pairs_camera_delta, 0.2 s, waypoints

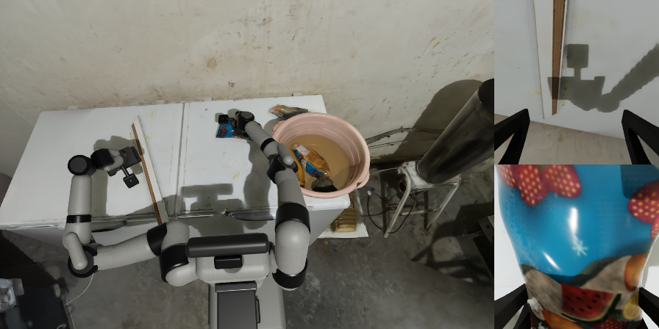R -33 -171 1261, -14 26 96, 7 -96 27, 72. L -484 -4 1030, -20 14 97, -85 47 -24, 79. Camera 1073, -2 -48 -88

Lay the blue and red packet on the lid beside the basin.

R: position x=-2 y=-2 z=-2 rotation rx=+0.2 ry=-0.2 rz=-0.1 grip=-40 | L: position x=+0 y=+0 z=+0 rotation rx=+0.0 ry=+0.0 rz=+0.1 grip=+1
